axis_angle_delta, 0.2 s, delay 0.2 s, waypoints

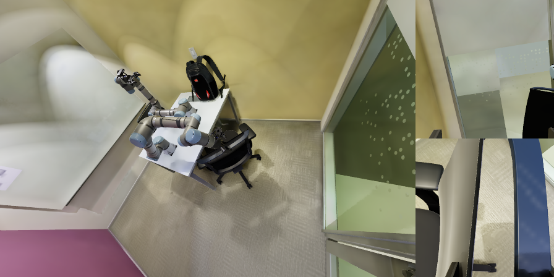R 807 -222 263, 25 33 -91, 81 -59 0, 70. L -92 104 684, 99 9 -14, 7 -98 -16, 87. Camera 1160 -546 978, -56 37 -74, 82 39 -42

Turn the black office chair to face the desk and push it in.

right position: -0.2 1.7 0.0; rotation: 0.07 -0.16 0.98 1.4; gripper: 6.9
left position: 0.0 0.1 0.0; rotation: -0.57 -0.80 -0.16 0.4
